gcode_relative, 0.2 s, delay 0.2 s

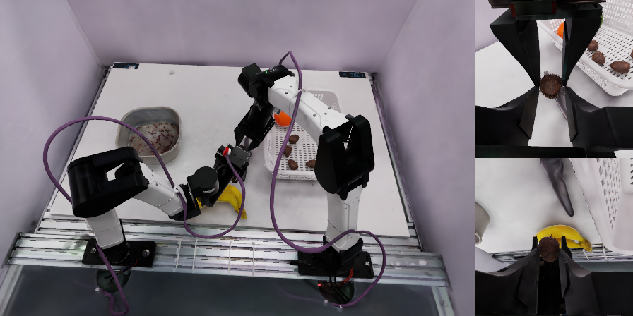R 296 -39 136, 1 21 -98, -49 -85 -19, 29. L 282 -27 117, 88 -48 -3, -47 -85 -22, 40. Camera -164 -49 821, 52 3 -85, 5 -100 -1

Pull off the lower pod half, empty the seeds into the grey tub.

T1 G91 G1 X0.0 Y0.0 Z0.0 A0.0 B0.0 C0.0 S24.9
T2 G91 G1 X0.2 Y-0.4 Z0.9 A0.0 B-0.2 C0.0 S30.0
